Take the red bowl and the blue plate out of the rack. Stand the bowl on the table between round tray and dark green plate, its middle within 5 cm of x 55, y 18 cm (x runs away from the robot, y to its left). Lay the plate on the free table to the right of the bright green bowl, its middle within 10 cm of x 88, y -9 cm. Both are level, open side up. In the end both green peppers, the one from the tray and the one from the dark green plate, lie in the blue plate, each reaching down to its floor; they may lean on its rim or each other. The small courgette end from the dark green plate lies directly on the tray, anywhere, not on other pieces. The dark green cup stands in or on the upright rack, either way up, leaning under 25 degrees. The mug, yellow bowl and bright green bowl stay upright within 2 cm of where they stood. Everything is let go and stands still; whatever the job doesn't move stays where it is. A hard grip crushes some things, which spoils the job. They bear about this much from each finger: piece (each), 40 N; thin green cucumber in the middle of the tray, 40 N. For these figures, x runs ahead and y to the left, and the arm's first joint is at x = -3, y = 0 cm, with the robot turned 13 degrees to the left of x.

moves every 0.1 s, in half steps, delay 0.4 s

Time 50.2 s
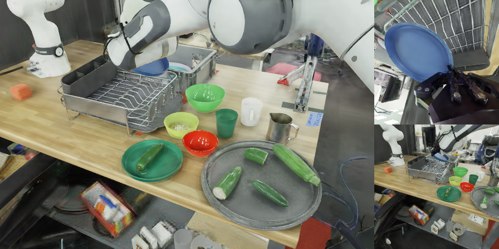C535 R449598487466574558420510441006e533524357

R678540497483508482494
R680540499483508482494
R680538501483508482494
R679538503482508480495
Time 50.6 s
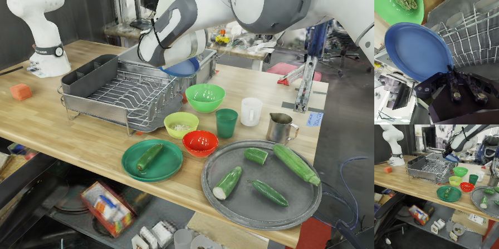C535 R476605494475579557418514445006e542520361

R678536506482508480494
R676536508482508480494
R673542513483510482494
R669550518485510481494
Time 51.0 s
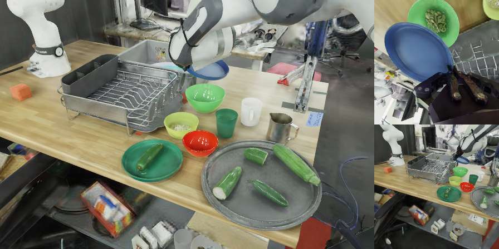C535 R504612499486584553416518449006e550518364

R653564523487508483494
R638576527487508483494
R608590524490506486494
R583600525492504488494
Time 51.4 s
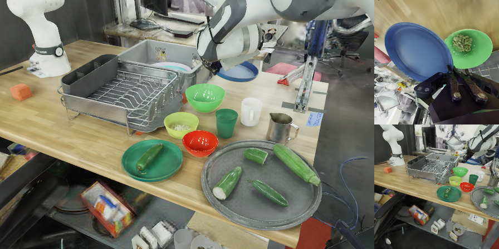C535 R532618503496588547415521453006e558520367

R549602520495500491494
R527600515498500492495
R509586512
R503570512
